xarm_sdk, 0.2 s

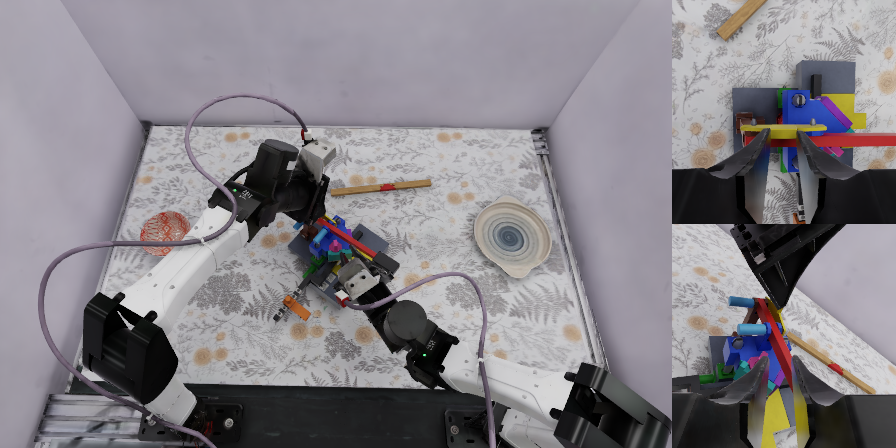R 289 -2 217, 83 56 2, 50 -76 41, 18. L 402 60 192, 51 -52 -69, -59 -79 15, 21. Camera -5 10 909, 46 2 -89, 2 -100 0
right.set_servo_cartesian([289.2, -2.2, 216.6, 87.3, -65.7, 126.3])
right.set_gripper_position(163)
left.set_servo_cartesian([402.3, 60.5, 192.5, 167.5, -45.3, -27.9])
left.set_gripper_position(196)

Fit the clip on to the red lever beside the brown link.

right.set_servo_cartesian([289.2, -2.2, 216.7, 87.1, -65.7, 126.5])
right.set_gripper_position(162)
left.set_servo_cartesian([401.2, 62.5, 188.0, 167.3, -44.2, -27.8])
left.set_gripper_position(347)
